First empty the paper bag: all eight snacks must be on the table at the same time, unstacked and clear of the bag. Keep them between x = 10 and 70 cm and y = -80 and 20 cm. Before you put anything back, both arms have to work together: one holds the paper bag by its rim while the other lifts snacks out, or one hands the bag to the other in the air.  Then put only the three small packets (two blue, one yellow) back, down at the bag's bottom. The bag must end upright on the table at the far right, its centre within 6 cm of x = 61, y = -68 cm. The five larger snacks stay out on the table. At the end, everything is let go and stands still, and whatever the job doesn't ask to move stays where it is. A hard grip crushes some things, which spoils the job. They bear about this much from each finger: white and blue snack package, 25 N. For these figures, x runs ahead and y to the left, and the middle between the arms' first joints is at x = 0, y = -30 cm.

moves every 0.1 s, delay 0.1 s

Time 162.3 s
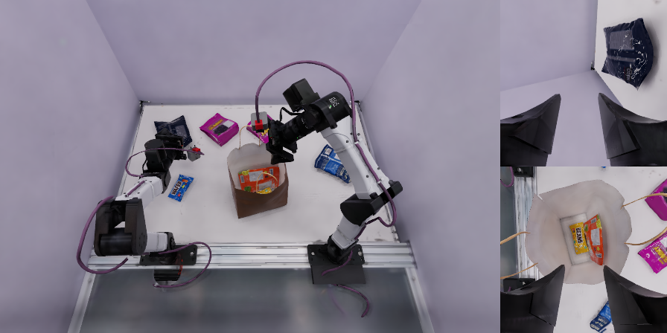C560 R513661353436577497493498600055 L420697399510534593497594466055

R502555510512492475500
R505542510511496481500
R505537516516500483500
R504535520520504485500
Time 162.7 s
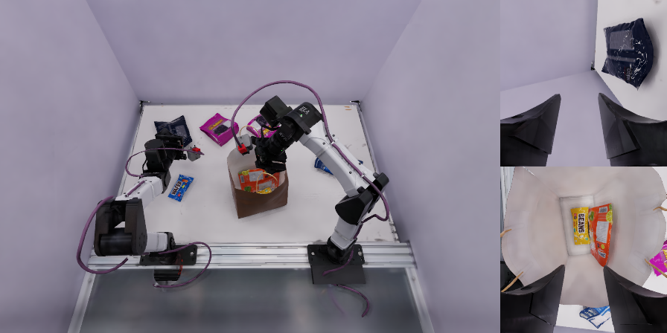C560 R511676352454589493481497598055 L420697399510534593497594466055

R505530518518505487500
R506529519521506491500
R507525524525507495500
R510525523524508496500
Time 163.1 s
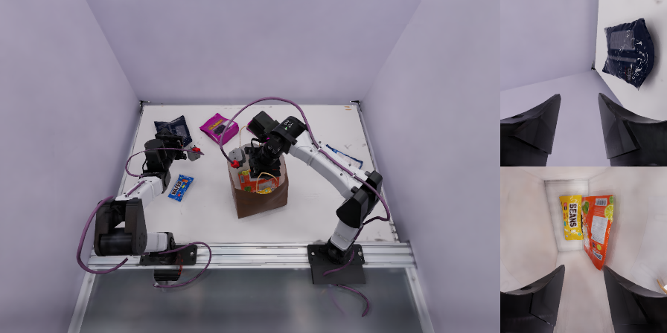C560 R511689354466594503478489597055 L420696399510534594497594466055

R507522524524507496500
R503518527523508498500
R505517526521508498500
R505510522517508498500
